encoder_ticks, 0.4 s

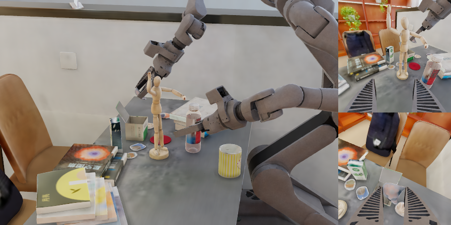R joints 64 -25 -127 -119 145 0 -63, 569 -31 194, 61 -3 -79, 22 -95 20, 58. L joints 103 34 -49 -131 -32 26 -54, 373 315 185, 66 -56 -50, -64 -77 1, 99. Camera 363 1788 845, 5 -92 -38, -100 -5 0
2776,1765,600,693,3702,2053,1330,58,3222,2430,1489,557,1681,2348,1438,99

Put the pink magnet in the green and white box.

2754,1901,456,623,3630,2485,1327,48,3222,2430,1489,557,1681,2348,1438,100
